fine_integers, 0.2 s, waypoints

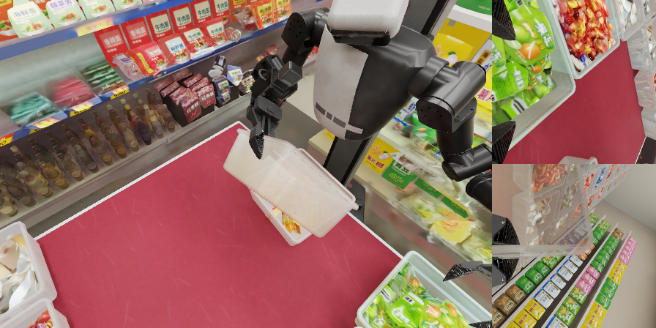R 448 27 450, 71 70 -7, 61 -55 57, 4. L 266 545 213, 70 -42 -58, -50 -86 1, 92. Camera 733 300 928, -40 -46 -79, -76 65 0
44783,2664,45029,-17015,-14246,-20532,440,26632,54507,21314,25050,-6704,12832,9240

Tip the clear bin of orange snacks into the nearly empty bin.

46298,-2693,44263,-19191,-12941,-19252,0,26632,54508,21314,25050,-6704,12832,9240
